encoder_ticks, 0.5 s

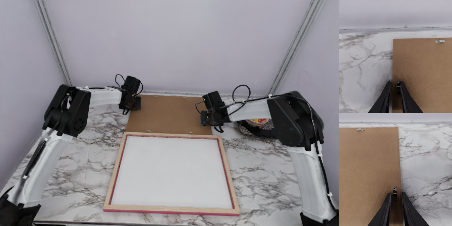R joints 28 132 88 -8 19 22, 522 -184 17, 69 -1 -73, -1 -100 0, 23. L joints -22 148 118 -20 -16 -17, 609 202 17, 69 3 -72, 1 -100 -2, 21. Camera -167 24 640, 76 -2 -65, 1 -100 4
2372,3549,3053,1962,2265,2297,23,1800,3734,3387,1824,1862,1859,21

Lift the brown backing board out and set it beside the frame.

2397,3412,3027,1839,2276,2305,23,1775,3590,3318,1730,1857,1841,23
